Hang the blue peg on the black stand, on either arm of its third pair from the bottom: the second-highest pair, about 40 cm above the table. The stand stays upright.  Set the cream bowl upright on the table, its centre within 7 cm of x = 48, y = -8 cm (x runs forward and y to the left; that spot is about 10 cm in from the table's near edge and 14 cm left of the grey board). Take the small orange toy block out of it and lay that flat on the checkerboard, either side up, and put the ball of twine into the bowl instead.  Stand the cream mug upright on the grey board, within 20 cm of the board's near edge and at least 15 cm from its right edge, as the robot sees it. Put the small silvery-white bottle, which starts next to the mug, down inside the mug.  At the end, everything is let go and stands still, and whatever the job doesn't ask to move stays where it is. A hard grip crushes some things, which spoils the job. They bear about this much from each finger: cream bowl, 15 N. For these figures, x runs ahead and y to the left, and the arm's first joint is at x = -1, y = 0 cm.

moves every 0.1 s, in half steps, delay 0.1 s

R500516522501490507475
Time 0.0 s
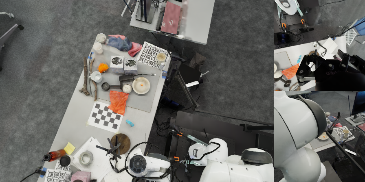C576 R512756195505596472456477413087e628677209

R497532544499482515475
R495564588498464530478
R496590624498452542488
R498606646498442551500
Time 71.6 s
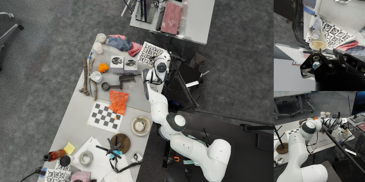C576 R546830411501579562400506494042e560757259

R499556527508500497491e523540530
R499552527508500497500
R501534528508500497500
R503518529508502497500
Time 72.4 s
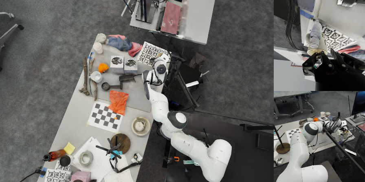C576 R545837412500579562400505493033e562760262

R505510521508502497500
R501510516505504498500
R500506509
R495500504
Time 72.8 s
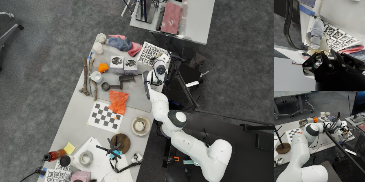C576 R546839414502577564400507494033e563762263

R497492501
R500490500
R503492499
R505496496
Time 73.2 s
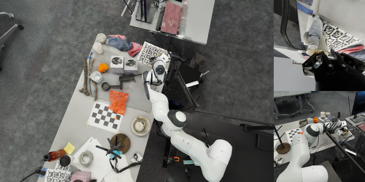C576 R546839415502576565400507495033e563763263

R503500495
R502502492
R502502492
R502502492
R502502492
R502502492497500501466
R501502494497500501466
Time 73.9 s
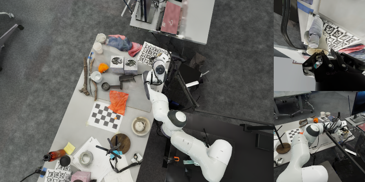C576 R546838415502576565400507495031e563763263

R501500494497500501469
R500498496499500502480
R499496497499500502490
R499496497499500502490
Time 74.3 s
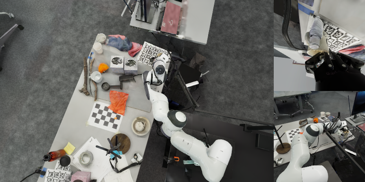C576 R546839415502576565400507495010e563763263

R499496497499500502490
hold
hold
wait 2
R497498501
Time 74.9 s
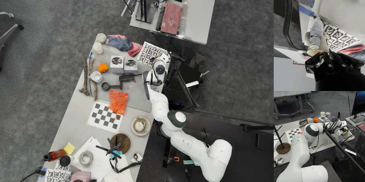C576 R546839414503577564400507495010e562762263

R496498503
R496498503
R496498503
R497470505
R496444507
R496406512
R499376515
R503356515
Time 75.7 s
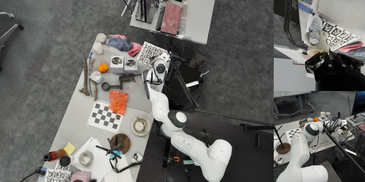C576 R545830416501577564400504496010e562758262

R506350514
R494372481499498493490
R481396450500498491490
R461440403500498491490
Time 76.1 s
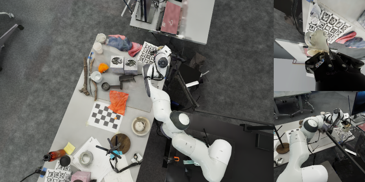C576 R544812417499577564400503495010e561750260

R447472368501500489490
R444496349501500489490
R448500346504502488490
R455502350506504492490
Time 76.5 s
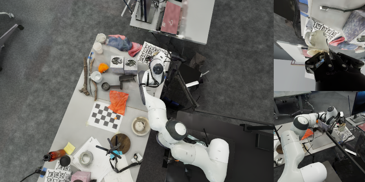C576 R531811395498579561400504492010e553742242

R459502354510506494490e464476357
R460512357511506497490
R458520356511506497490
R455530361510506498490
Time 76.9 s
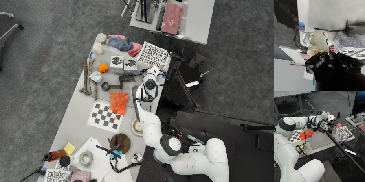C576 R522818370500580561401506492010e547740222

R453532367512506499490
R464540404513506500490
R474546441515506501490
R489542487516506499490
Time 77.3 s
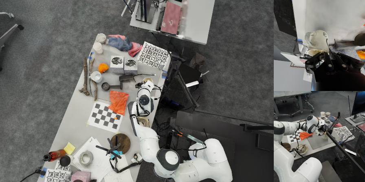C576 R515830347500581558401507492010e546742206

R497536519518506500490
R499520540520506501490
R497510548520504501490
R493498548517504502490
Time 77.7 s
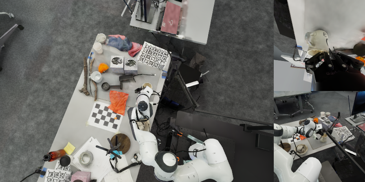C576 R515837343502581559401508493010e546745203

R490498545514504503490
R491496543512504504490
R491496543512504504490
R489496542512504502490
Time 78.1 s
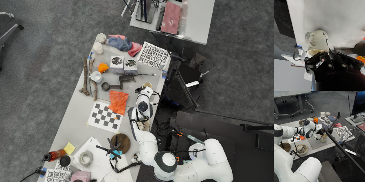C576 R516837344502580560401508493010e545746203

R489496542512502502490
R489496537511502501490
R491496529509502500490
R493496517506500501490
